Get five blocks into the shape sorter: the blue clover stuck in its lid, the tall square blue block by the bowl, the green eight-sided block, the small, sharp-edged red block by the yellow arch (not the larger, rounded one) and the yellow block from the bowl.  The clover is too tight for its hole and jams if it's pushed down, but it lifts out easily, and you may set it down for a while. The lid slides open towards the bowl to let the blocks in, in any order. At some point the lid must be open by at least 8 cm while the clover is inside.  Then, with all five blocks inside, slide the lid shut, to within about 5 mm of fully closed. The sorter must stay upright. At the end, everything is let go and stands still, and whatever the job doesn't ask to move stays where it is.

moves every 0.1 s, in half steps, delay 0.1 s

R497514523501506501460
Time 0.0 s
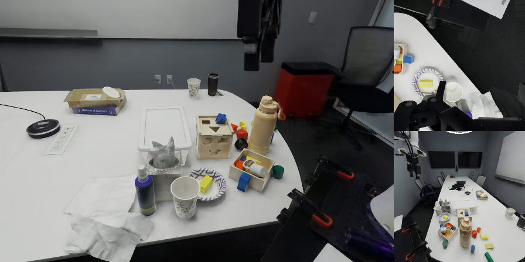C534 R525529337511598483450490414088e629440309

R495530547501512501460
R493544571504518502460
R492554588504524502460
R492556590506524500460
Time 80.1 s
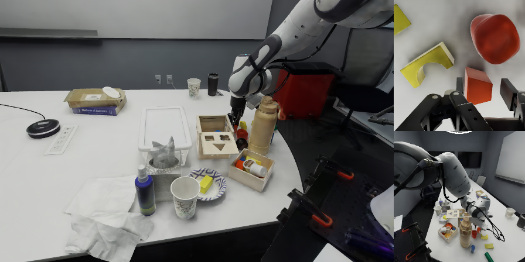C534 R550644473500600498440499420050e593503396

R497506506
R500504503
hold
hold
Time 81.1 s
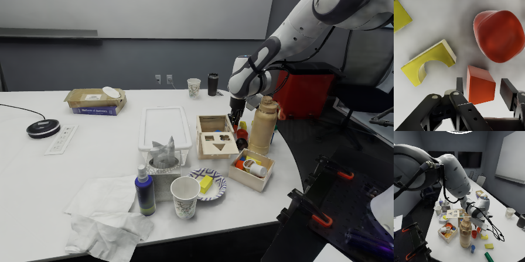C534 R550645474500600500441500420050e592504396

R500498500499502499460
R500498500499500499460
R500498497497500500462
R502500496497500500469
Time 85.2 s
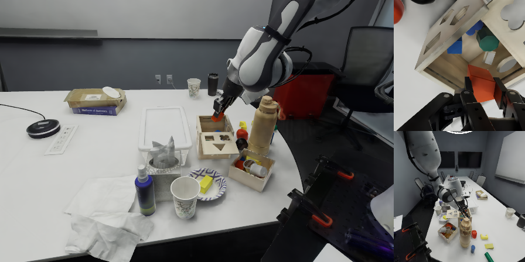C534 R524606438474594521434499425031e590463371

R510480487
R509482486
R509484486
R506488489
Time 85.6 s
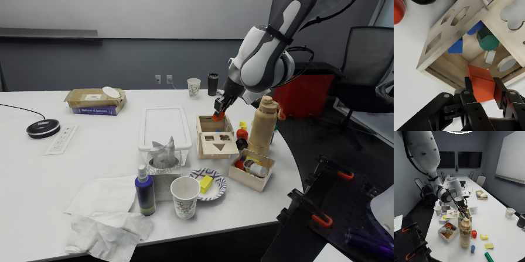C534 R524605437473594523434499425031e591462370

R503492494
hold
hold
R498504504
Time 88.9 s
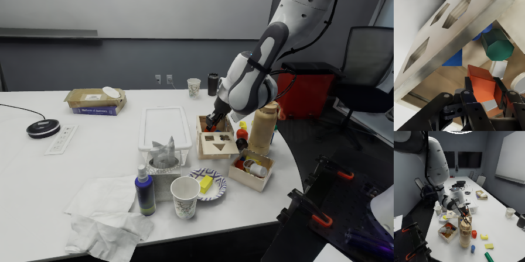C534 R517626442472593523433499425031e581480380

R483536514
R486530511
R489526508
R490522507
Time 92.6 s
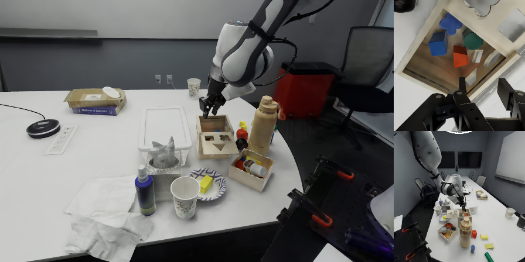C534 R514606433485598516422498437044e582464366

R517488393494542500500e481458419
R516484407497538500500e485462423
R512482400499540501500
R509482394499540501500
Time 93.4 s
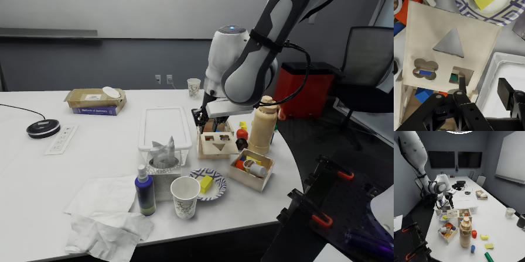C534 R511607407491598519404497471044e573458347

R511496407497542503500
R511504404497546503500
R514504425497538503500
R513518424497540503500
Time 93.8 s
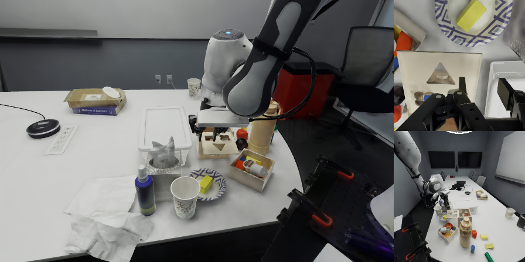C534 R510607394494598521400496491044e570457338

R514530428497546503500
R514554434500552503500
R511574437500556503500
R512562458500540500500
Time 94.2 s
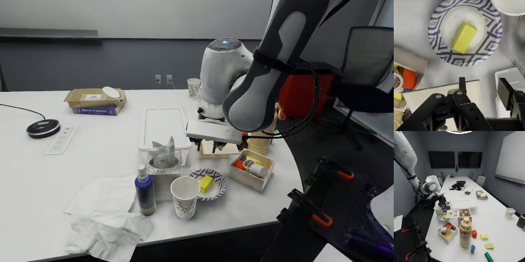C534 R509610386496598521401494511044e567458331

R513574476500536500500
R510578493500538500500
R506578500501538501500
R501580501500532500500
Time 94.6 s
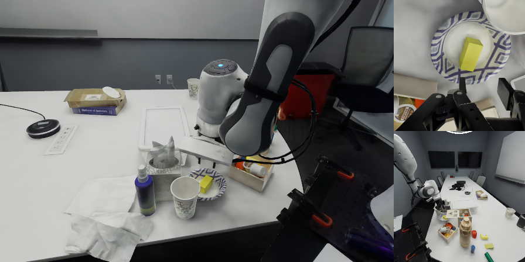C534 R511621380500598522406492533044e559465326

R500576500500526500500
R499566501499520501500
R499556501499516501500
R501546501497514500500
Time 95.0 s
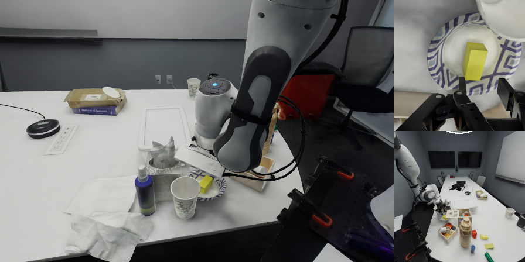C534 R511631381502597524411491544044e552473326

R501538501496512501500
R501532499496512501500
R501528499496510501500
R502526496496510501500
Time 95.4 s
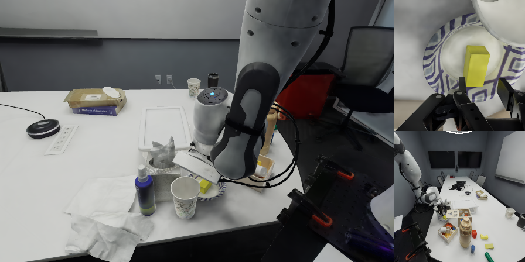C534 R511635382503597524413491548044e549478326

R502526496496510501500
R503524494494508500500
R503518494494506500500
R503512494494504500500
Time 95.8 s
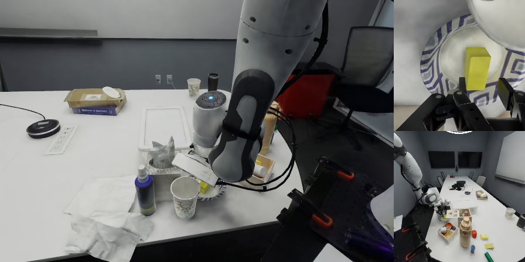C534 R511638382504597524414491551044e548480327

R503508492494504500500
R503506492494504500500
R503504492
R503502494
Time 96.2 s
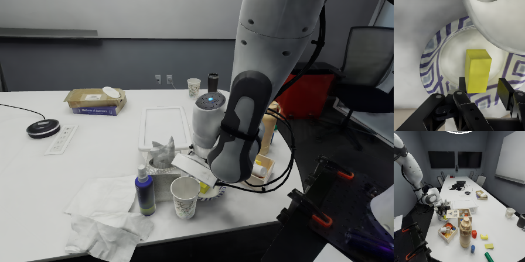C534 R511639382504597523415491552044e547481328

R503500497
hold
hold
hold
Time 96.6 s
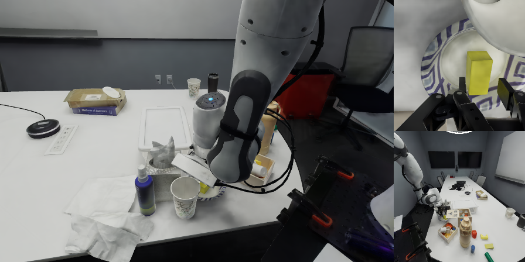C534 R511640381504597522416491553044e548481329

hold
hold
hold
hold
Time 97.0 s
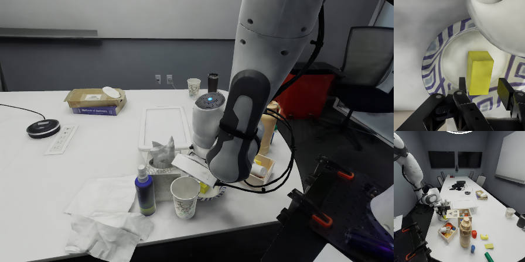C534 R511640381504598522415492553044e548481329

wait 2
R500508500500498500506
R499518501500498500506
R497520503
R497526506
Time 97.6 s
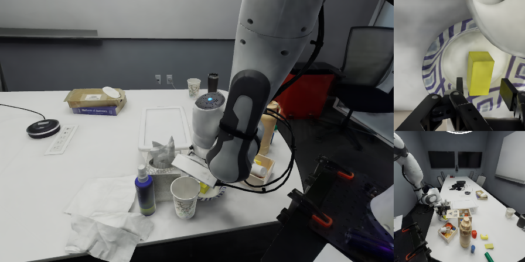C534 R511640381504598521415492552050e547481329

R498530507
R498534510
R498536510
R498536510
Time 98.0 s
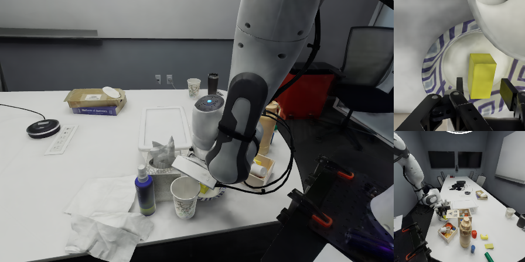C534 R511641381505598521415493552050e547482330

R497536511
R496528510
R494522508
R493518507
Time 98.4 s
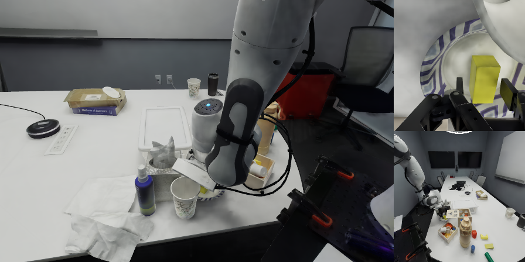C534 R512645382506598520415494552050e546485331

R494514506
R494514506
R497512506
R498510504
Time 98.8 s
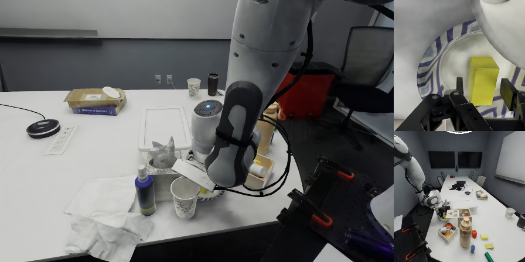C534 R511645382505598521415493552050e545485331

R500506503
hold
hold
hold
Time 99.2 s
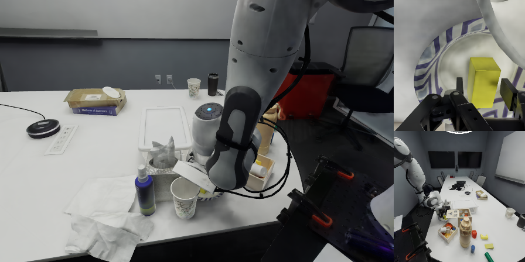C534 R511647383504598522415492552050e545487331

hold
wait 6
R501498499500500500460
R501498499500500500460
R501498499500500500460
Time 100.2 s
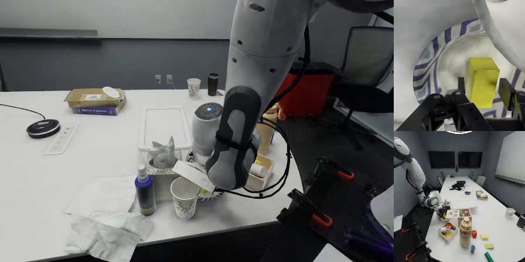C534 R511647383504597522415492552047e545487331

R501498499500500500462
R501498499500500500470
R501498499500500500470
R501498499500500500470
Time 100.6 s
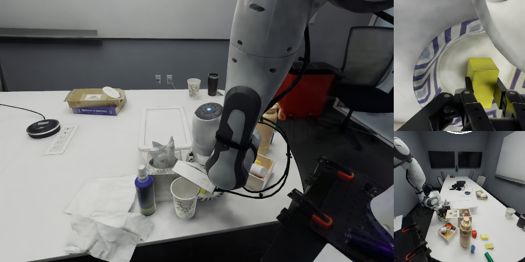C534 R511647383504598522415492552030e545487331

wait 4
R507480490
R513464482
R512432475500486500490
R508406473499470499490
R505388473499456499490
R503376477499448496490
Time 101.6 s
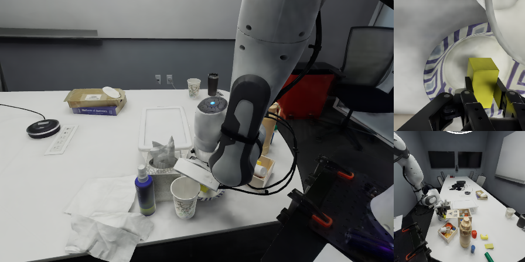C534 R511640380502598521412492546030e548480330

R505374479499444496490
R505374479497442494490
R507380482497442491490
R509386489497442491490
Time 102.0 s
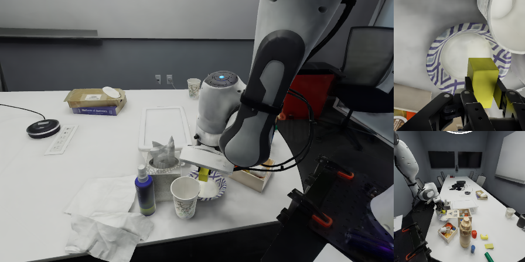C534 R509623377496598521403491521030e558467329

R515400513497442491490
R522414534499440493490
R530442566499446493490
R533466584499452493490
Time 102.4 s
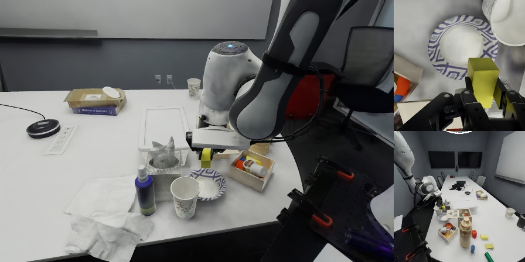C534 R509609378492598518400493493030e569456331

R532484594499458493490
R529496597500460492490
R523500597500460492490
R516502598499460493490
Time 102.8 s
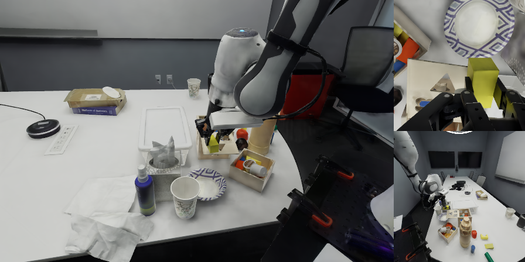C534 R515606391490598516404495473030e576454341

R507504577500468494490
R505508578500470494490
R505512581499468493490
R506516591499464493490
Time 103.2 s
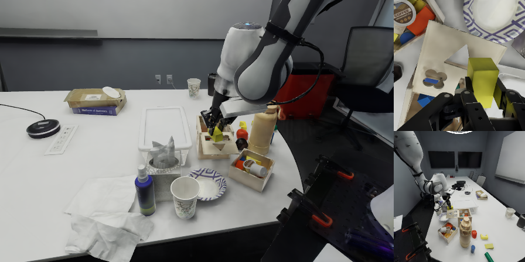C534 R518604403488598515409495459030e580454348

R505520578499472493490
R507522585499472493490
R508524586499468493490
R506524591499466493490
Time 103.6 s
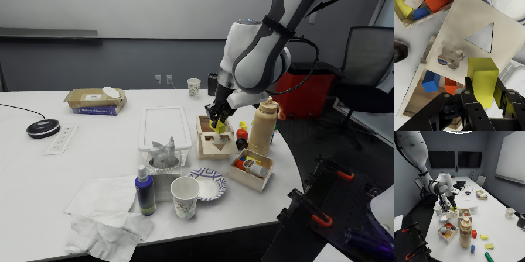C534 R521603414488598514415497447030e583455355

R505522581499472493490
R503524575499474493490
R500524564497476494490
R496524556497478494490
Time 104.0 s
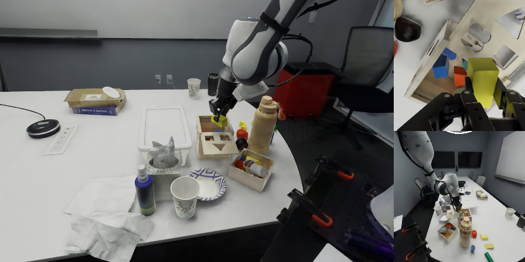C534 R523603425488598513423499436030e586458361

R496524551499480496490
R498524544499484496490
R496524537499486496490
R496524531496488496490
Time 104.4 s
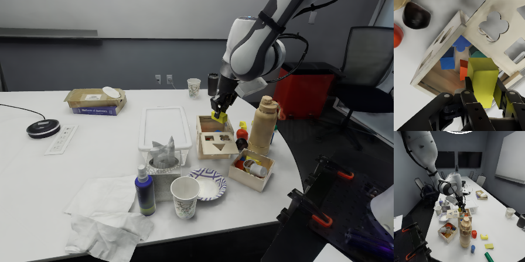C534 R524603431487598512428499431030e587459365

R495522530496488496490
R496522531496488496490
R496522531499490496490
R497522525499492496490
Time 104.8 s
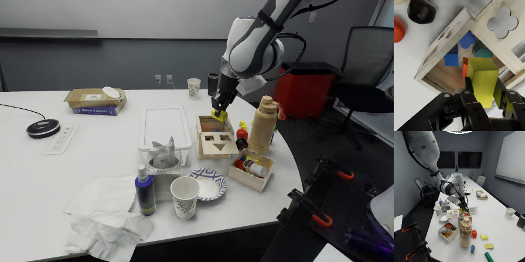C534 R524603435487598511431499428030e588460367

R495524518499494496490
R495524513497494497490
R494522511497496497490
R496522510497496497490
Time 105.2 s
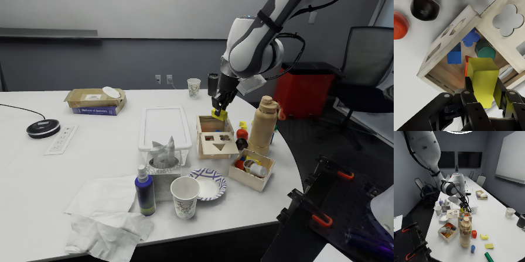C534 R524604436487598511432499426030e588461368

R494522511497496497490
R496520510
R496516507
R497508506
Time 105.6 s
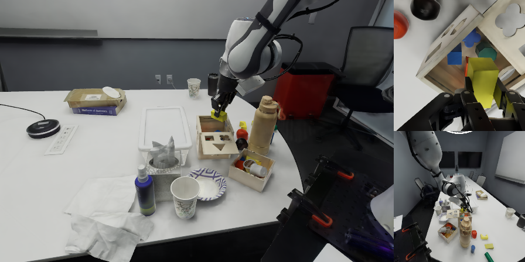C534 R524606437488599510433499426030e588462369

hold
hold
R501494499
R503496497
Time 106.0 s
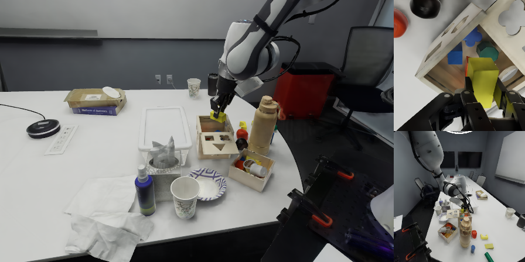C534 R523607438488599510434499425030e587464371

R504496496
R504496496
R504496496
R504496496
R504496496
R504496496
R502512496
R499528499
R496556501
R491580505
R486596511
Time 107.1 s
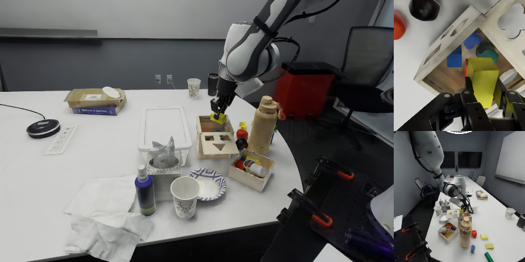C534 R524608437488599509434499425030e587464371

R480596519
R475588524
R477564525
R477554525506502500490
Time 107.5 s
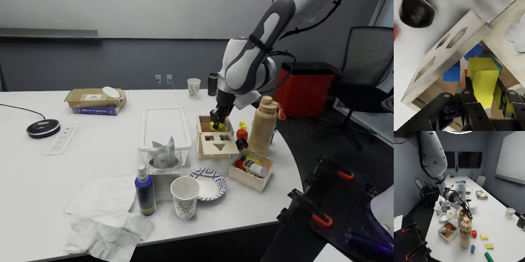C534 R524620436488599507435498424030e584471376

R480544525506504500490
R481542524506504500490
R483540519504504502490
R484540518506504503490
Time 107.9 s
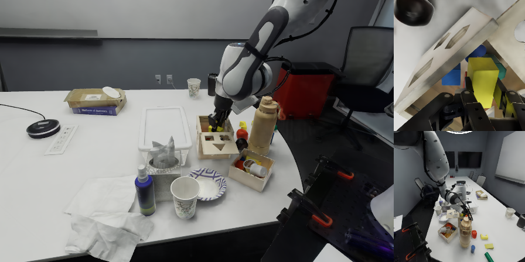C534 R523625437489599507435498424030e582475378

R484540518506504503490
R485540519506504503490
R487538518506504500490
R487532518506504500490
